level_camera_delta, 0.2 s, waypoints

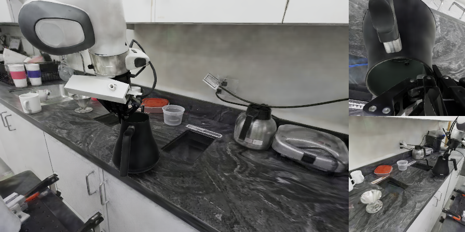R -141 222 486, 2 95 32, -98 -6 21, 6. Camera 380, 3 38 93, 100 -7 0

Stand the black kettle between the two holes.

R502488500499501499494
